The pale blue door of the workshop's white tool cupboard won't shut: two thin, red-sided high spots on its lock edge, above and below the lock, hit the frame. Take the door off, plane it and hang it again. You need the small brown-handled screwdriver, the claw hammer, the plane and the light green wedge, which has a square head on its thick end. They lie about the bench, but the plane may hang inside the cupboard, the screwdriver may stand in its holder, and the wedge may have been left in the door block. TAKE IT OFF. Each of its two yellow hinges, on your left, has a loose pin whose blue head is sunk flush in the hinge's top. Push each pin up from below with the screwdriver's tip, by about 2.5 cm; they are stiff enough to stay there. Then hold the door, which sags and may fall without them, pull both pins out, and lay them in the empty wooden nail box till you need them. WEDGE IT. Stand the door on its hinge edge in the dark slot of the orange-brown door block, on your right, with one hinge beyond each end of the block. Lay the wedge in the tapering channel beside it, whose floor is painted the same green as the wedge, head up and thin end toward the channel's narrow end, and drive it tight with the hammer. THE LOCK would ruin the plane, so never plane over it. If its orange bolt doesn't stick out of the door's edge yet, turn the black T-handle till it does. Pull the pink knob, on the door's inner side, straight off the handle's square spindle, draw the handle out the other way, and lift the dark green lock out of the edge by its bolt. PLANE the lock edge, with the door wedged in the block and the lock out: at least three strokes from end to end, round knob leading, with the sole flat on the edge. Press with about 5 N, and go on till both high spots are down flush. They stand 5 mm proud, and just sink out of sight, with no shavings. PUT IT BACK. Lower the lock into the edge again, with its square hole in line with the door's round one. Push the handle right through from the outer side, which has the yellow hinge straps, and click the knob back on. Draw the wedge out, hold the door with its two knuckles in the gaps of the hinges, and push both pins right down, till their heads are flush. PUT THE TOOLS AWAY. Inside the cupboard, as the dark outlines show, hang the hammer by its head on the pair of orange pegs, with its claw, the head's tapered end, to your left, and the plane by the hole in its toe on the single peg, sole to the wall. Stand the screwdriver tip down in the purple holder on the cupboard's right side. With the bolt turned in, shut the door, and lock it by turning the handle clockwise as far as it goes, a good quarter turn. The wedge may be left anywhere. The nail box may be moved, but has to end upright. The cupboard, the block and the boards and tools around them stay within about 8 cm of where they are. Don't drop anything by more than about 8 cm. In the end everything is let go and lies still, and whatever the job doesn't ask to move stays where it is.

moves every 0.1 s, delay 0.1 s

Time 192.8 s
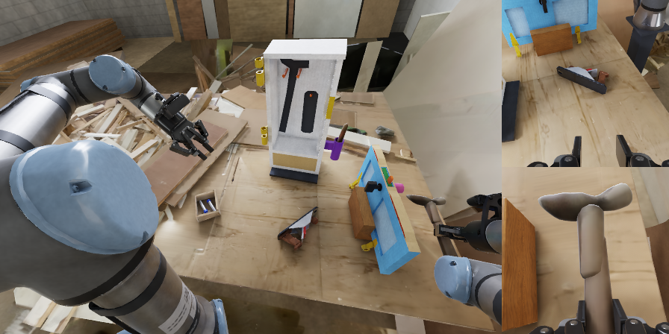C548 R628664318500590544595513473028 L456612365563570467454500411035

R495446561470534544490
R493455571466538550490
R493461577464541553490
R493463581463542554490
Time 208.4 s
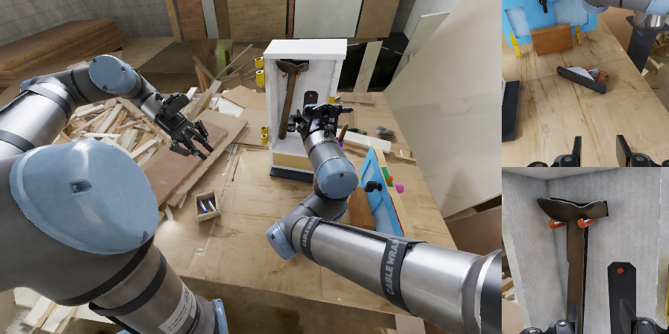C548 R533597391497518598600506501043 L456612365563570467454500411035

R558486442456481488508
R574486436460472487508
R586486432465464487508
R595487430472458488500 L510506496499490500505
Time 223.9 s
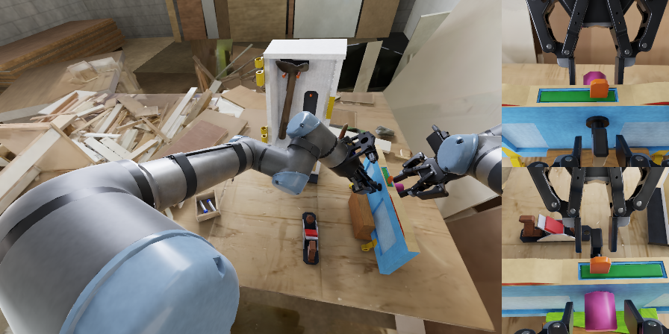C548 R593636340440579509515500599045 L578636342570571489485499401029

R499501500500500500462 L500500501500500500476
R499501500500500500473 L500500501500500500487
R500500500500500500473 L500500501500500500487
R500500500500500500473 L500500500500500500487
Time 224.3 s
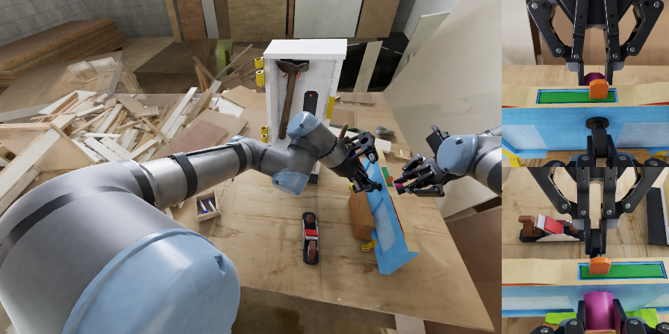C548 R593636340440579510515500599028 L578636342570570488484500401013

R504500499
R507500499
R510500498
R512500498
R512500498
R512500498
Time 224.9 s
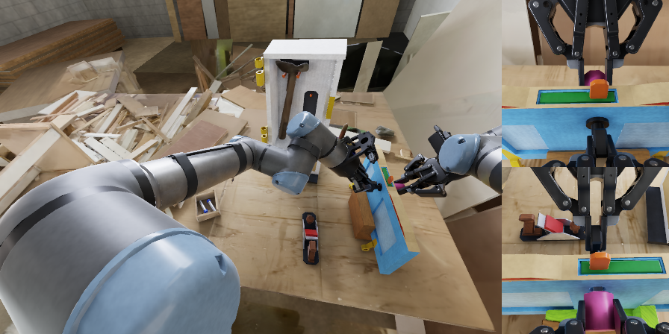C548 R594636340439579510515500599028 L578636342570570488484500401013

R511500498
R510500498
R509500498
R509500499
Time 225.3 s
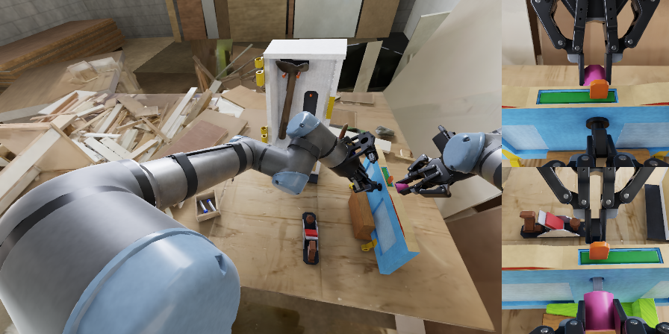C548 R596636340439579510515500599028 L578636342570570488484500401013

R508500499
R508500499
R507500499
R507500499
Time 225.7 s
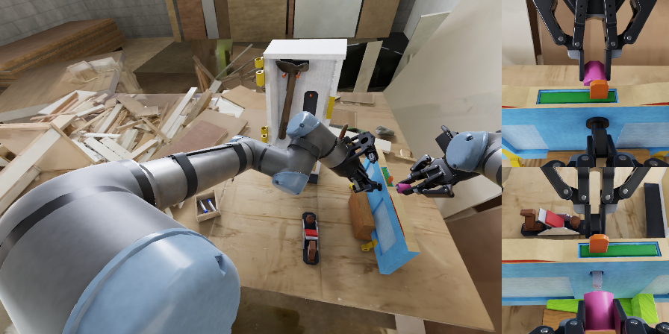C548 R598637340439579510515500599028 L578636342570570488484500401013

R506500499
R506499499
R506499499
R506499499
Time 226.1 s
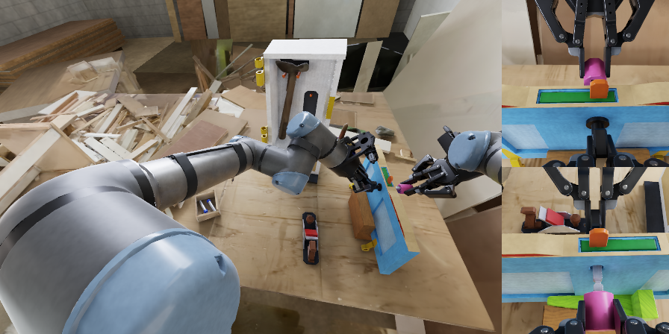C548 R599637339440579509515500599028 L578636342570570489484500401013

R505499499
R505499500
R505499500
R505499500
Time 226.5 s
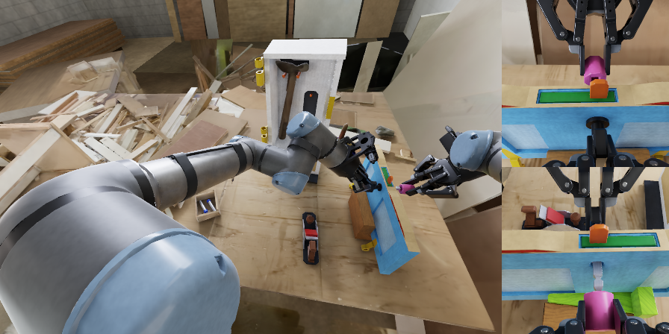C548 R600637339440579509515500599028 L578636342570570489484500401013

R505499500
R504499500
R503499500
R502499500
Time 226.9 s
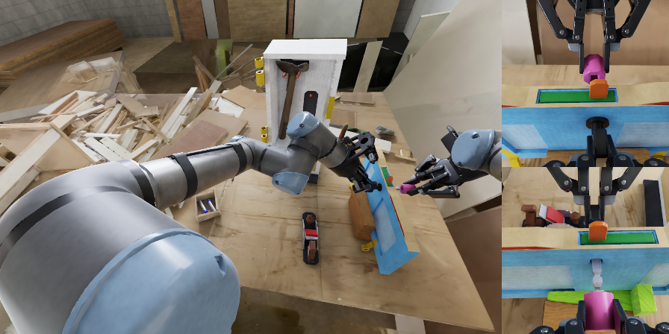C548 R601637339440579509515500599028 L578636342570570488484500401013

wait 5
R511501498 L497500501
R523501497 L494500502
R539515501 L487500503
R552528507 L481500504
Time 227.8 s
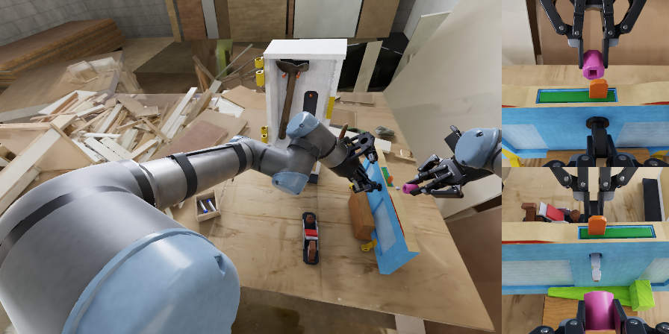C548 R604637339440579510515500599028 L578636342570570488484500401013

R555545515 L477500504
R554559522 L474500504
R551568527 L473500504
R549573530 L472500504
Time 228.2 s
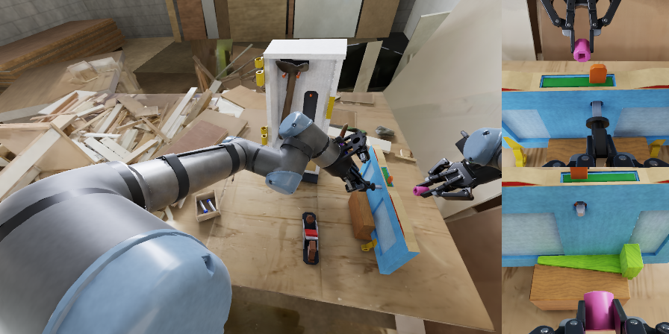C548 R616646342440579509515500599028 L573636343570570488484500401013

R542576528 L472500504
R537577525 L472500505
R526568518 L457499506
R518559512 L443499507
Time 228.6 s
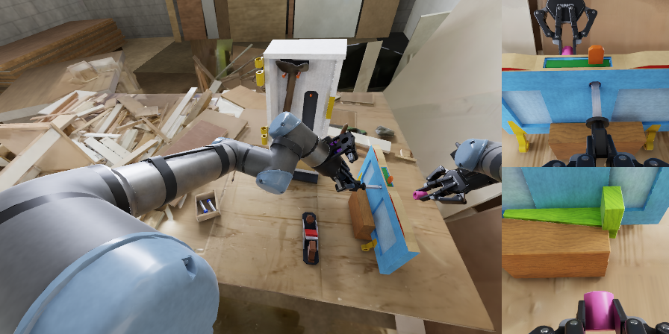C548 R627663349440579509515500599028 L566636344570570488484500401013

R510550507 L427497504500499497490
R505544504 L416495500499499495490
R502537502 L409494496499499492490
R501532500 L406493493499499490490
